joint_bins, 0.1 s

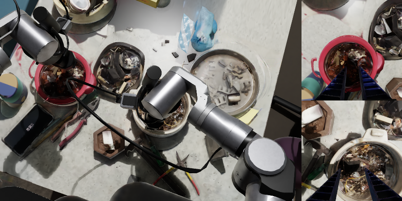R joints -83 -15 76 -67 -79 71 -121, 369 81 82, -4 21 -98, 98 18 0, 55. L joints -50 77 -52 -86 81 68 67, 417 390 121, 17 -1 -98, -1 -100 1, 29. Camera 141 4 1126, 25 9 -96, 34 -94 0

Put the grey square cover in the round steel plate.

129 129 128 130 128 127 127 137 128 128 128 128 128 128 128 72
